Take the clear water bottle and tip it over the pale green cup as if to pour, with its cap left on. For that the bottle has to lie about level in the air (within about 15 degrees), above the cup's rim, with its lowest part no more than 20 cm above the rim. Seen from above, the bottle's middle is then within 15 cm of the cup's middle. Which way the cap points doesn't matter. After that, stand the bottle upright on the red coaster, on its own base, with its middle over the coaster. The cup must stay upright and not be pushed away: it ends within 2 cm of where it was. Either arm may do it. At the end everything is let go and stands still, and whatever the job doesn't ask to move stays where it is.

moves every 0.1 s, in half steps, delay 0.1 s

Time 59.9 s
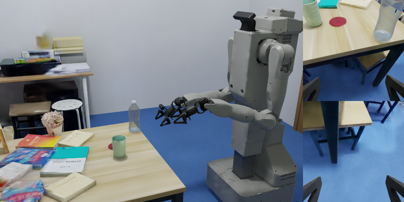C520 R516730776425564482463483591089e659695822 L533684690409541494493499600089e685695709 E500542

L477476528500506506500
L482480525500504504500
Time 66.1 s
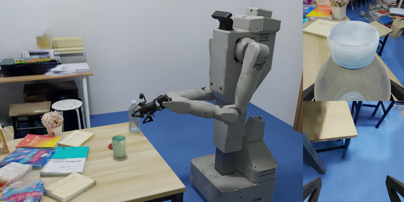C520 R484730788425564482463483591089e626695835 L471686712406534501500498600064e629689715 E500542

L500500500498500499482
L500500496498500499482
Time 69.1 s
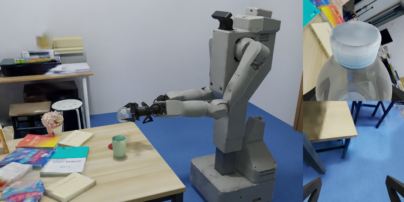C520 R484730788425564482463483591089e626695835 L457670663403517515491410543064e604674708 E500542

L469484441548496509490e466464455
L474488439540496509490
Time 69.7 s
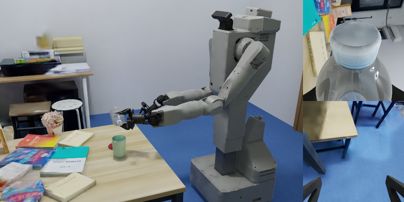C520 R484730788426564482463483591089e626695835 L451667649401504515497400505064e596666701 E500542

L501498496
L505502487
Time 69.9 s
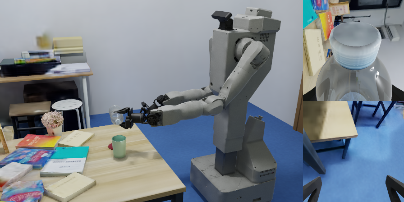C520 R484730788425564482463483591089e626695835 L450667650401504516497400506064e596665700 E500542

L503500493
L502500494
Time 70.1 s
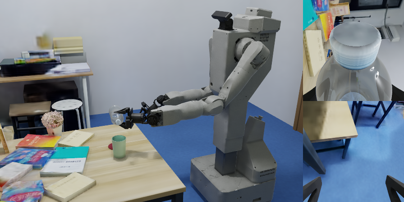C520 R484730788425564482463483591089e626695835 L450667650401504516497400506064e596665699 E500542

L501500496
hold
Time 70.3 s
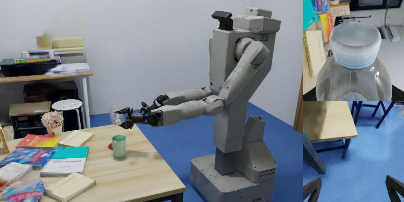C520 R484730788425564482463483591089e626695835 L450667649401504516497400506064e596665699 E500542

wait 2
L498504506487498499490
L494508511475498499490
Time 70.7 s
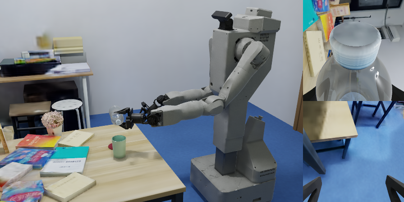C520 R484730788425564482463483591089e626695835 L450667649401504514497400509064e596665699 E500542

L492514521462498494490
L491520522456498492490
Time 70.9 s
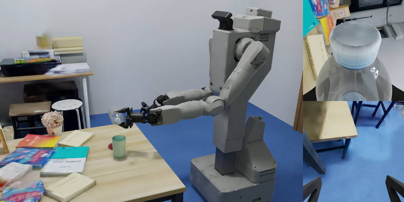C520 R484730788425564482463483591089e626695835 L449668651401508513495402522064e597666698 E500542

L491522522449496489490e524514475
L491522522443496487490e523510472
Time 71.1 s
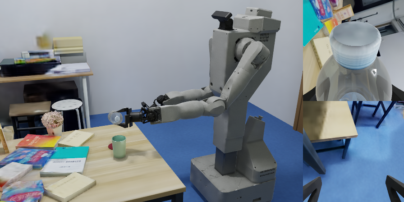C520 R484730788425564482463483591089e626695835 L448670654401513510492408539064e599667696 E500542

L494522517439496486490
L494522511437494487490
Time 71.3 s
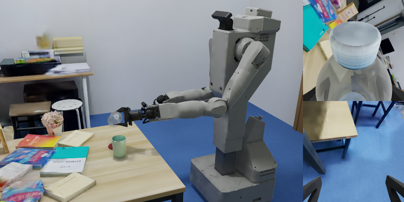C520 R484730788425564482463483591089e626695835 L447672656402520506487419557064e601668694 E500542

L495522509435494486490
L496520509435496484490
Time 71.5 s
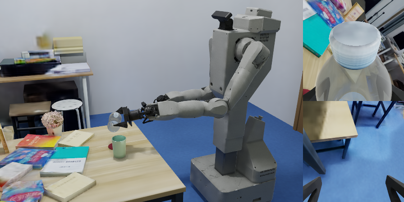C520 R484730788425564482463483591089e626695835 L446675658403526498482436574064e603669692 E500542

L499518502439496486490
L501518492441494486490
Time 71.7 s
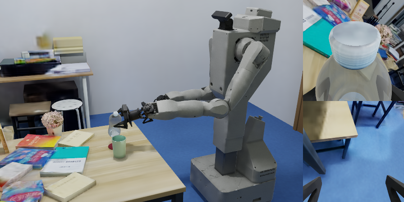C520 R484730788425564482463483591089e626695835 L447679659405531492478455586064e604669690 E500542

L501510487447494488490
L499506491451496488490
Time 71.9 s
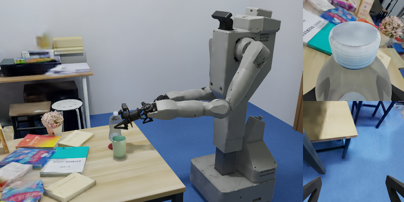C520 R484730788425564482463483591089e626695835 L447681658407533484474474593064e604668688 E500542

L498504495459496489490
L498504495467496492490
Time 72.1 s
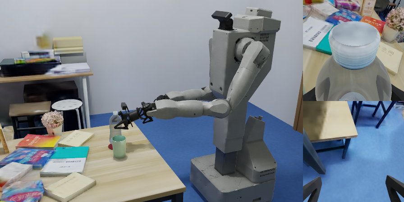C520 R484730788425564482463483591089e626695835 L447682658408534478473489596064e604668687 E500542

L498512495482498495490
L500520496494500498490
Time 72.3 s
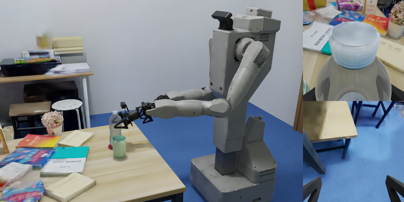C520 R484730788425564482463483591089e626695835 L447682659409533475473497596064e604667686 E500542

L500522496
L499516497e498504512
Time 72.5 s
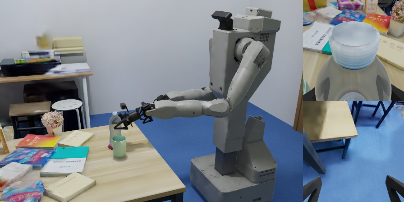C520 R484730788425564482463483591089e626695835 L447685657409534475472497596064e604667686 E500542

L499508502e498504512
L500506500
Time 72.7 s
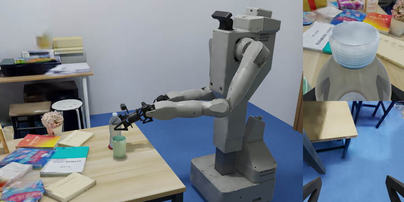C520 R484730788425564482463483591089e626695835 L447684655409533474472498596064e604667686 E500542

L500504506
L500504506
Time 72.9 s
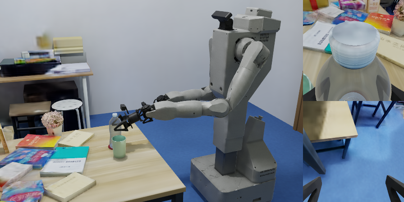C520 R484730788425564482463483591089e626695835 L447685655409534474472498596064e604667686 E500542

L498502506
L498502506
L498502506
L498502506
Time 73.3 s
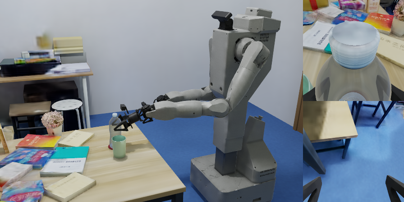C520 R484730788425564482463483591089e626695835 L447685656409534474472498596064e604667687 E500542

hold
hold
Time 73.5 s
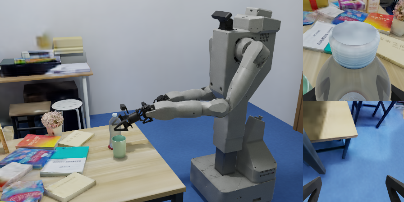C520 R484730788425564482463483591089e626695835 L447685656409533474472498596064e604667687 E500542

hold
hold
L500500500500500500528
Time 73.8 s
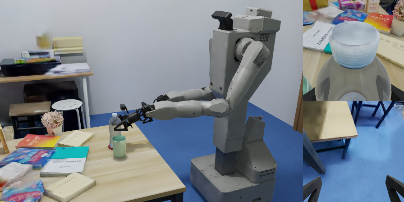C520 R484730788425564482463483591089e626695835 L447685656409533474472498596064e604667687 E500542

L500500500500500500527
L502500501500500500522
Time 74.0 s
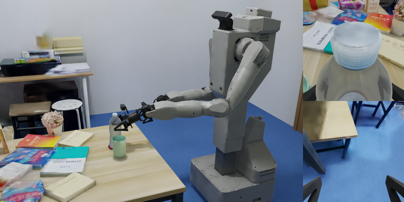C520 R484730788425564482463483591089e626695835 L447685657409533474472498596085e604667687 E500542

L501500498500500500505
hold
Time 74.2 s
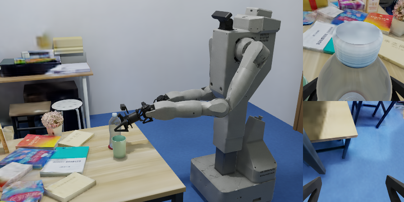C520 R484730788425564482463483591089e626695835 L447685657409533474472498596089e604667687 E500542

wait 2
L528492506
L553482514
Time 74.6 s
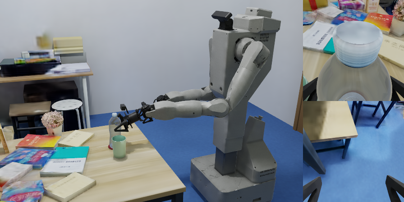C520 R484730788425564482463483591089e626695835 L447684658409533475472497596089e606669687 E500542

L569478520
L574484507
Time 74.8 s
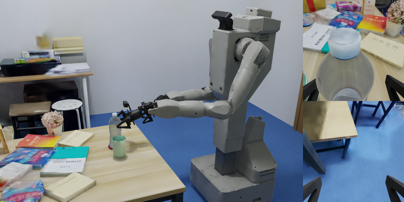C520 R484730788425564482463483591089e626695835 L453680661409532476473497596089e611672686 E500542

L571484505
L549488506
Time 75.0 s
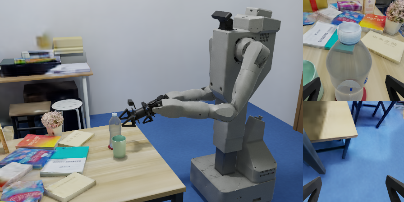C520 R484730788425564482463483591089e626695835 L460678662409533475473497596089e617676685 E500542

L555462512
L573440515
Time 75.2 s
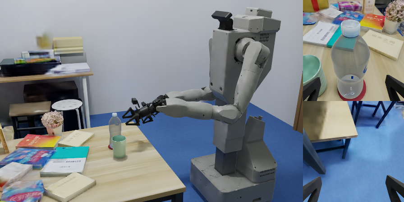C520 R484730788425564482463483591089e626695835 L465677663410535475472497596089e621678684 E500542

L553442514
L522484498
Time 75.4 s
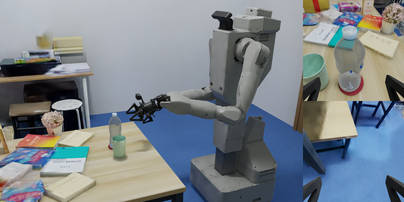C520 R484730788426564482463483591089e626695835 L471667665408532476473497596089e624679684 E500542

L505516491
L502510494
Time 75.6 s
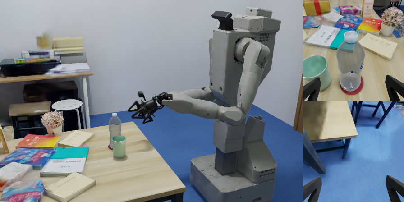C520 R484730788426564482463483591089e626695835 L471668665409533475473497596089e625680684 E500542

L501504496
L501502496
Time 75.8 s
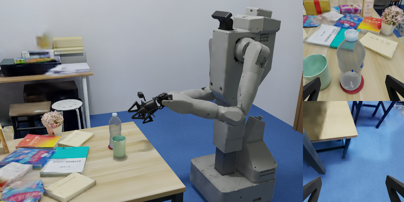C520 R484730788426564482463483591089e626695835 L471669665409533475473497596089e626680684 E500542

hold
hold
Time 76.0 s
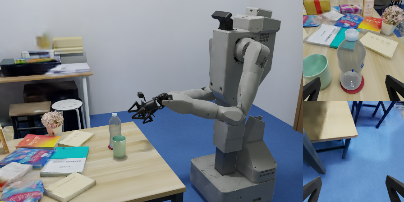C520 R484730788426564482463483591089e626695835 L471669664409533475473497596089e626680684 E500542

hold
hold
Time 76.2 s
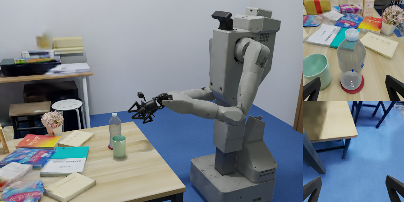C520 R484730788426564482463483591089e626695835 L471669664409533475472497596089e626680684 E500542

hold
hold
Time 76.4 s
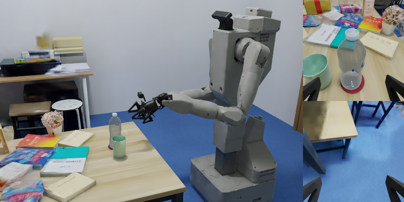C520 R484730788426564482463483591089e626695835 L471669664409533475472497596089e626680684 E500542

hold
hold
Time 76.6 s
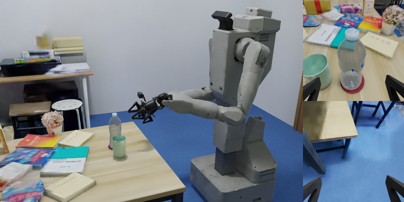C520 R484730788426564482463483591089e626695835 L471669664409533475472497596089e626680684 E500542

hold
hold
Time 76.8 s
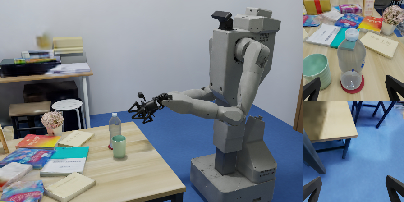C520 R484730788426564482463483591089e626695835 L471669664409533475472497596089e626680684 E500542

hold
hold
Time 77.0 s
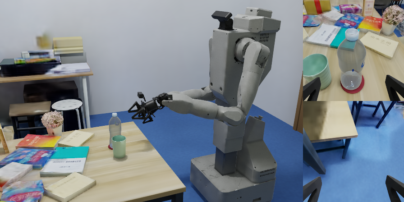C520 R484730788426564482463483591089e626695835 L471669664409533475472497596089e626680684 E500542

done
